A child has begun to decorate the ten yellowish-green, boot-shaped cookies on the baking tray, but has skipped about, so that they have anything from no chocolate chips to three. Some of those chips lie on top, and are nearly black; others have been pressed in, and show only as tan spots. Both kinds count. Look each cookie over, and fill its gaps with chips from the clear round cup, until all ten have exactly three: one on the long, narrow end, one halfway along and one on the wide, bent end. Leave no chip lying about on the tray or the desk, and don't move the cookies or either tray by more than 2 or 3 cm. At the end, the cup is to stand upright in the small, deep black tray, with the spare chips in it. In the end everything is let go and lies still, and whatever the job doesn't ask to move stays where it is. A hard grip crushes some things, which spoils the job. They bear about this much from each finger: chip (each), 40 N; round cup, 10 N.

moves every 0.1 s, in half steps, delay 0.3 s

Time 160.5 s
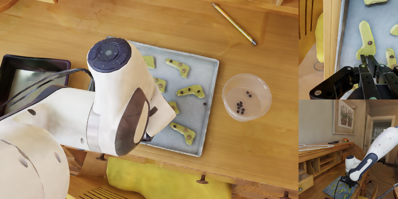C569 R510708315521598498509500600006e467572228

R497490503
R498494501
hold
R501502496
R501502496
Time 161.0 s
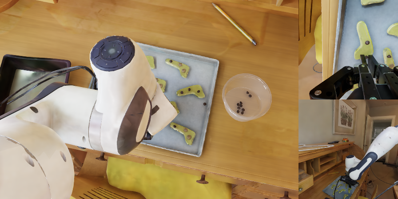C569 R509707316519598499509499600006e468572228

R501502496
R501502496
hold
hold
hold
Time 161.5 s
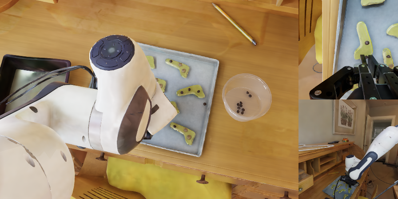C569 R509707316519598499508500600006e468571228

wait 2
R502506499
R501510502
R501512502
R501514502
R502514501
R502512501
R503510503501500498514
R501510504501500498506
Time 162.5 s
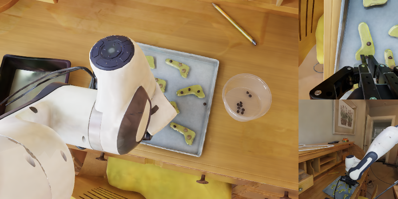C569 R509708315519598498508501600006e468571228

R501490504501500498506
R502472506
R509450510502478499500
R516430514502456499500
R523432514501430502500
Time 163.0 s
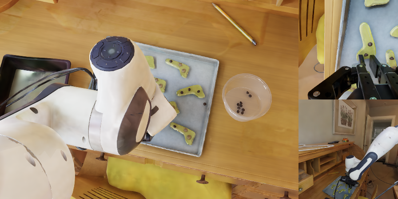C569 R509707316520598498507501600012e469570227

R527444515501412504500
R530462510500402506500
R529476508500396506500
R526484509499394504500
R524486510501392504500
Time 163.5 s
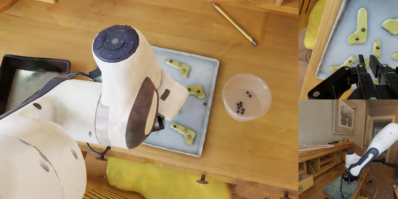C569 R514699321519598506463501593012e476567226

R521488508501392504500
R521488508501392504500
R523488508501392502500
R522488510501392502500
R522490512501392502500
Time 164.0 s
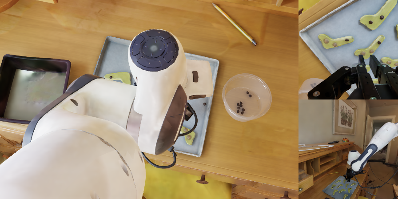C569 R519698324510599513417501556012e488564226

R521492517501394502500
R521496515500394500500
R520498513498394501500
R520500513498392501500
R523504514498392499500
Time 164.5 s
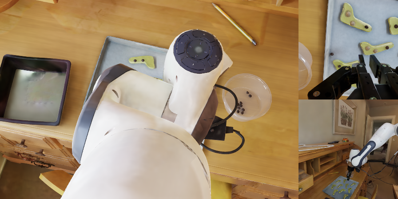C569 R525697326498599516401501486012e501563226

R527510515498392499500
R527516515498392499500
R527522515498392499500
R528524517498392501500
R537538521498406501500
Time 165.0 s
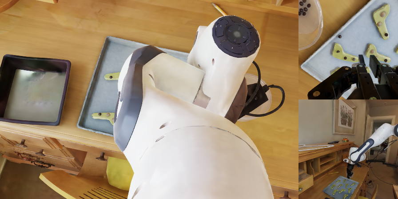C569 R530696327490599510431501428012e510565227

R544550523498420501500
R537562521500448500500
R526568518501468502500
R512560513499484502500
R504548513501490502500
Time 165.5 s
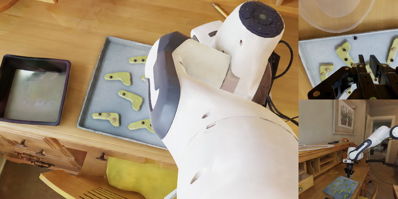C569 R537701329487599504473500404012e517571230

R500532515500492500500
R498520513502494499500
R497512511
R496510507
R498510507
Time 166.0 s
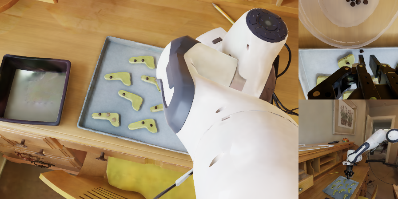C569 R539707329487599502477499403012e519575233

R497512505
R497512505
R500510506
R499506504
R499502504
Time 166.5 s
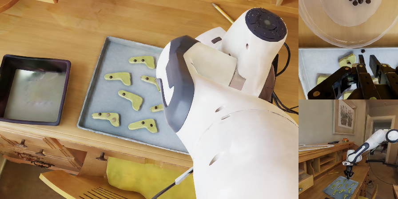C569 R538707330486599503478500402012e520576234

hold
hold
hold
hold
hold
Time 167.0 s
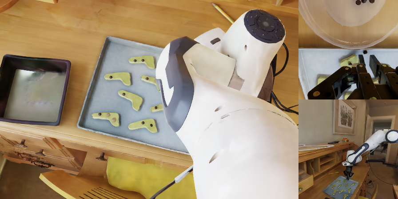C569 R538708330487599503479500402012e520577234

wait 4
R503502497
R505506496
R505508496
R505510496
R505512496
R505514496
R505514496
R506514498
R506514498
R506512498
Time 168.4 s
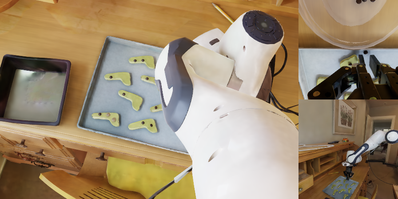C569 R538709330486599503479500402012e520578235

R506510498
R506508498
R506504500
R506504500
R506502500
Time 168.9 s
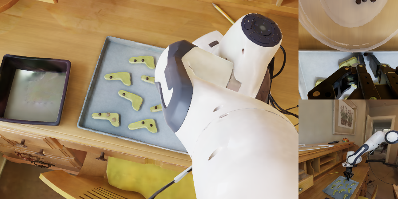C569 R538711330486599503479500402012e520578235

R504502501
hold
hold
hold
hold
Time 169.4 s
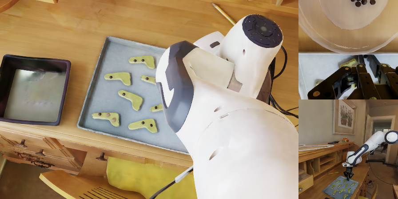C569 R539711330487599503479500402012e520578235

R500504500
R499504498
R499504498
R499504498
R499504498
R499504498
R499504498
R499504498
R499504498
R499504498
R499504498500500500488
R499504498500500500488
R499504498498500501490
R499504496498500501493
R499504496498500501493
R499504496498500501493
R499504496
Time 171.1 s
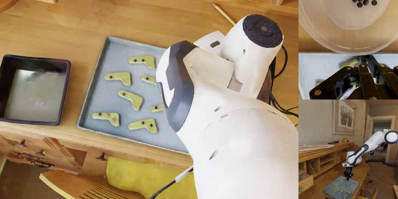C569 R539711331487599504479501402007e519577235

R499504498
R499504496
R499504496
R499504496
R499504496
R499486496
R499470496
R483454492
R467438487
R421430471
R377428454498498501493
R336436435
R316442424498500501493
R319456419
R329466418
R374486430
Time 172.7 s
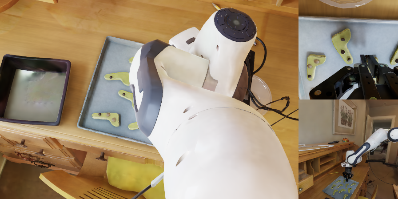C569 R520705328487599502483500402007e513572232

R413502442
R457510458
R483512471501506502493
R495500483501506502493
R495492491501506502493
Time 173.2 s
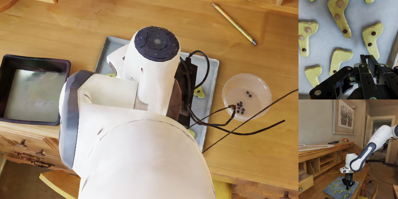C569 R496707319487599502484500401007e504566229

R496486493
R496484495
R496482495
R496482495
R496484493
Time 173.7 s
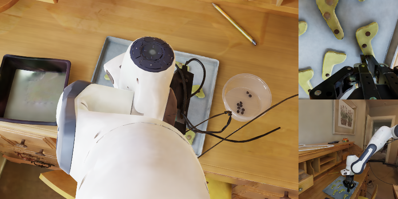C569 R496709317487599501484499401007e504566229

R494484493
R494486493
R496488493
R498494494
R499498496
hold
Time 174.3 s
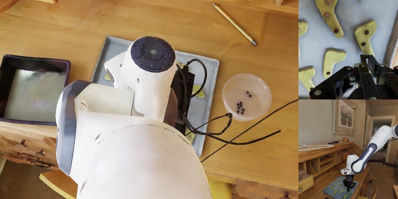C569 R495707317486599502481500402007e504565228

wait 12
R501508504
R501512504
R501514504
R502514506
R502512506
